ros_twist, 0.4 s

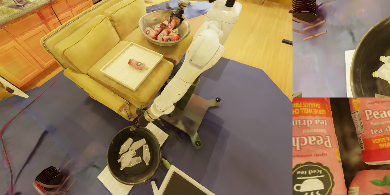R 418 -447 314, 21 25 -95, 98 -7 20, 84. L 171 741 281, 43 46 -77, -17 -80 -57, 55. Camera -50 938 1127, 28 -44 -85, -86 -50 -2

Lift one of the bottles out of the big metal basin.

right_twist: {linear: {x: -0.031, y: 0.049, z: -0.020}, angular: {x: 0.06, y: 0.08, z: 0.07}}
right_gripper: {position: 0.085}
left_twist: {linear: {x: 0.000, y: 0.000, z: 0.000}, angular: {x: 0.00, y: 0.00, z: 0.00}}
left_gripper: {position: 0.056}
